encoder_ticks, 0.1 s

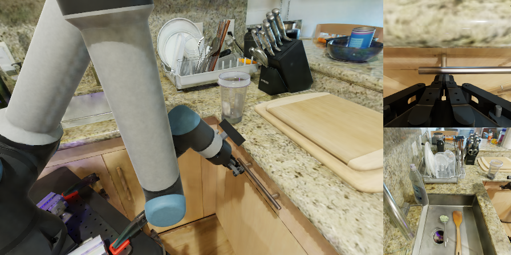R joints -223 -49 136 -215 -86 -6, 490 -250 62, 50 -36 -79, -59 -81 0, 1. Camera 64 -405 509, 66 52 -54, 59 -81 -6
-491,1491,3598,-398,1074,1983,1

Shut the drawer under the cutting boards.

-488,1494,3593,-398,1072,1985,0
